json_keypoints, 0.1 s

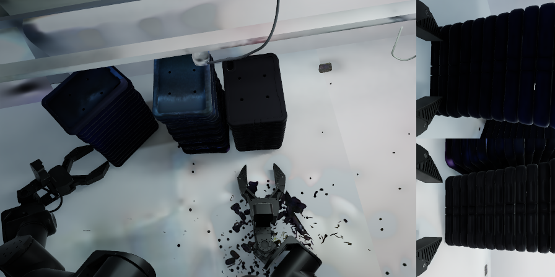R 426 122 24, 89 39 -23, 40 -91 0, 82. L 279 630 16, 88 -32 -35, -33 -94 2, 83. Camera 135 55 960, 31 25 -92, 39 -92 -12
{"right": {"points": [319.5, 75.1, 51.3, 405.9, 168.9, 24.0, 447.0, 75.6, 24.1]}, "left": {"points": [173.2, 668.7, 58.3, 261.6, 581.5, 17.8, 296.1, 679.0, 15.2]}}

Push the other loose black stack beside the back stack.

{"right": {"points": [319.8, 75.0, 51.3, 406.4, 168.4, 23.9, 447.1, 75.9, 24.0]}, "left": {"points": [180.9, 652.0, 63.4, 273.0, 568.6, 24.9, 304.2, 664.1, 23.5]}}
